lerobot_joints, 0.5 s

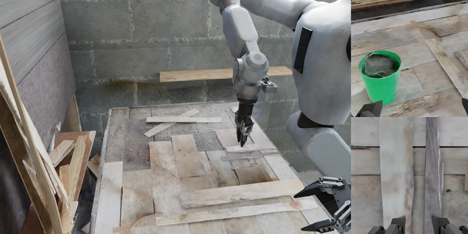R joints 46 82 -92 114 6 -4 -61, 283 30 55, 0 -1 -100, -9 100 -1, 31. L joints 138 -58 -94 -125 -51 21 34, 276 450 155, 79 -21 -58, -24 -97 3, 90. Camera 581 867 639, -6 -87 -49, -100 6 1
{"right_j1.pos": 45.7, "right_j2.pos": 81.6, "right_j3.pos": -91.6, "right_j4.pos": 114.2, "right_j5.pos": 6.2, "right_j6.pos": -4.4, "right_j7.pos": -60.7, "right_grip.pos": 35, "left_j1.pos": 138.3, "left_j2.pos": -58.5, "left_j3.pos": -94.2, "left_j4.pos": -124.7, "left_j5.pos": -50.9, "left_j6.pos": 20.6, "left_j7.pos": 34.1, "left_grip.pos": 100}

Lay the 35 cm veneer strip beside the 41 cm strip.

{"right_j1.pos": 49.1, "right_j2.pos": 57.7, "right_j3.pos": -97.3, "right_j4.pos": 115.8, "right_j5.pos": -4.1, "right_j6.pos": 13.2, "right_j7.pos": -61.1, "right_grip.pos": 66, "left_j1.pos": 138.3, "left_j2.pos": -58.5, "left_j3.pos": -94.2, "left_j4.pos": -124.7, "left_j5.pos": -50.9, "left_j6.pos": 20.6, "left_j7.pos": 34.1, "left_grip.pos": 100}
